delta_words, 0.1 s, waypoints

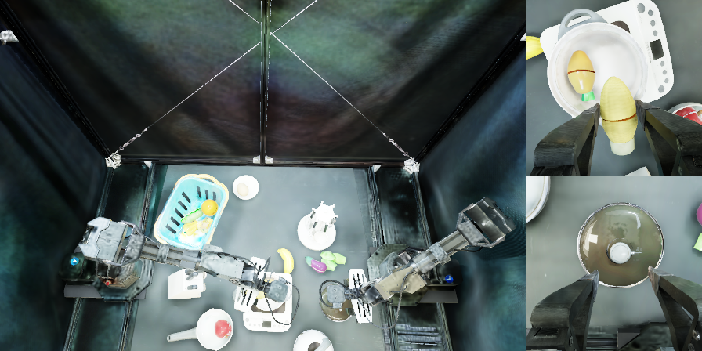R 277 1170 138, -26 97 -2, -5 1 100, 49. L -5 1115 153, 27 96 -12, -33 -3 -95, 35. Camera 1240, 1 90 44, 100 -1 0

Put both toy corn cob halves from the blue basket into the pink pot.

R up 1 tipaway 0 open 1 L right 12 up 12 near 4 tipright 2 close 35
